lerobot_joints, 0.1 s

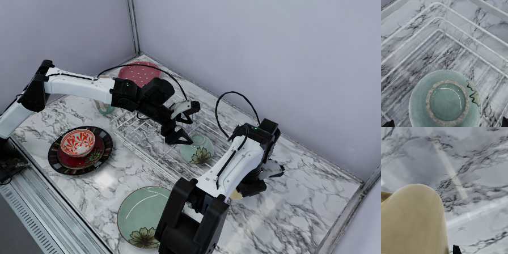R joints 8 112 99 -71 -2 38, 395 -335 135, 11 6 -99, -49 -87 -11, 6. L joints -46 139 124 -26 2 -2, 450 -72 130, 50 -56 -66, -72 -69 4, 93. Camera -30 -529 865, 50 46 -73, 68 -73 0
{"right_j1.pos": 8.0, "right_j2.pos": 112.3, "right_j3.pos": 99.5, "right_j4.pos": -70.5, "right_j5.pos": -2.2, "right_j6.pos": 38.3, "right_grip.pos": 7, "left_j1.pos": -46.2, "left_j2.pos": 139.5, "left_j3.pos": 123.6, "left_j4.pos": -25.9, "left_j5.pos": 2.2, "left_j6.pos": -1.9, "left_grip.pos": 100}

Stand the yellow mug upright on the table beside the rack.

{"right_j1.pos": 8.8, "right_j2.pos": 114.4, "right_j3.pos": 97.4, "right_j4.pos": -73.0, "right_j5.pos": -0.5, "right_j6.pos": 38.5, "right_grip.pos": 0, "left_j1.pos": -46.7, "left_j2.pos": 140.6, "left_j3.pos": 123.9, "left_j4.pos": -25.5, "left_j5.pos": 0.9, "left_j6.pos": -0.4, "left_grip.pos": 100}
